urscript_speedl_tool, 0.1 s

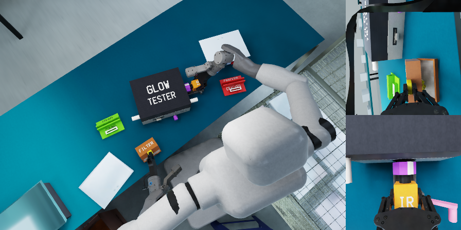R 140 1191 517, -41 90 -13, -31 0 95, 46. L -100 1180 131, -17 48 86, 28 86 -42, 10. Camera 1263, 1 96 27, 100 -1 0

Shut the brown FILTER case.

speedl(in_tool([0.000, 0.000, 0.000, 0.00, 0.00, 0.00]), a=5) # right
rq_move(149) # right
speedl(in_tool([0.005, 0.028, -0.012, 0.39, -0.03, 0.12]), a=5) # left
rq_move(239) # left
